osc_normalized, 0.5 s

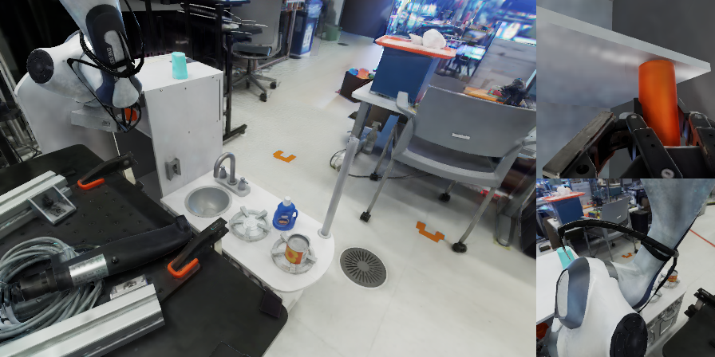R 551 544 262, 68 44 -59, -54 84 1, 33. Camera 166 -335 675, 64 46 -61, 64 -76 10

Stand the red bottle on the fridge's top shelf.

[-0.002, -0.003, 0.001, -0.007, -0.009, 0.000, -0.20]
